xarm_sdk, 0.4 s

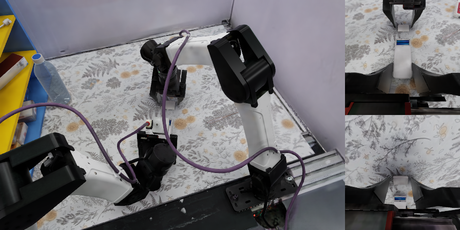R 390 -149 16, 29 -13 -95, -42 -91 0, 66. L 227 -72 24, 85 -38 -36, -41 -91 1, 54. Camera -137 3 702, 55 -17 -82, -31 -95 0
right.set_servo_cartesian([390.4, -149.0, 16.2, -180.0, -18.4, -24.8])
right.set_gripper_position(669)
left.set_servo_cartesian([227.1, -71.6, 23.7, 179.1, -69.2, -23.3])
left.set_gripper_position(552)

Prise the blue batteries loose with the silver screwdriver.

right.set_servo_cartesian([386.9, -151.5, 48.0, -180.1, -18.4, -24.8])
right.set_gripper_position(667)
left.set_servo_cartesian([227.2, -71.6, 23.8, 179.0, -69.2, -23.2])
left.set_gripper_position(401)
